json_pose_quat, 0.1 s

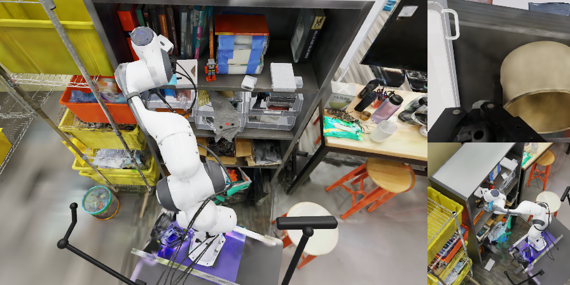R 461 371 534, 45 22 -87, -43 90 0, 66. Camera -240 -116 1232, 52 17 -84, 32 -95 0
{"arm": {"position": [0.461, 0.371, 0.534], "rotation": [0.252, -0.215, 0.942, 0.058], "gripper": 0.066}}

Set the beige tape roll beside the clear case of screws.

{"arm": {"rotation": [0.251, -0.214, 0.942, 0.057], "gripper": 0.089}}
